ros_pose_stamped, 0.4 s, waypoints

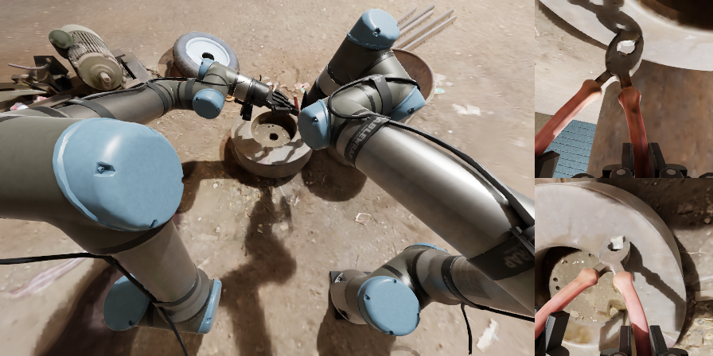R 491 -131 263, 14 26 -96, -98 -13 -17, 16. L 573 -115 244, -11 -90 -42, 98 -2 -21, 14. Camera 70 -37 747, 43 3 -90, 1 -100 -2
right_pose: {position: {x: 0.4907, y: -0.1309, z: 0.2626}, orientation: {x: -0.751, y: 0.644, z: 0.033, w: 0.143}}
right_gripper: {position: 0.0165}
left_pose: {position: {x: 0.5730, y: -0.1148, z: 0.2441}, orientation: {x: 0.561, y: 0.629, z: -0.441, w: 0.309}}
left_gripper: {position: 0.0139}

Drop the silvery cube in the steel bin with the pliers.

right_pose: {position: {x: 0.4955, y: -0.1312, z: 0.2653}, orientation: {x: -0.750, y: 0.645, z: 0.032, w: 0.144}}
right_gripper: {position: 0.0162}
left_pose: {position: {x: 0.5696, y: -0.1168, z: 0.2446}, orientation: {x: 0.563, y: 0.628, z: -0.440, w: 0.309}}
left_gripper: {position: 0.0000}
